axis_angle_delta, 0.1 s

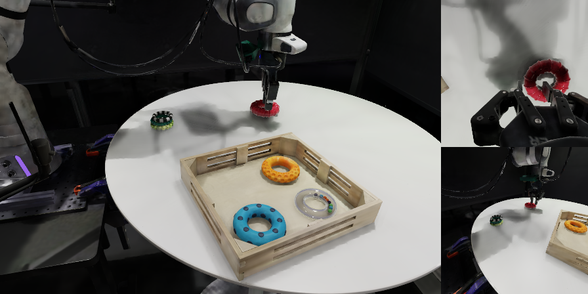R 695 46 46, -1 0 -100, 17 99 -1, 42. Camera 376 -760 434, 18 82 -54, 98 -20 1

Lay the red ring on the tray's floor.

position: 0.1 0.1 -2.6; rotation: 0.20 -0.98 0.05 1.0; gripper: 4.3
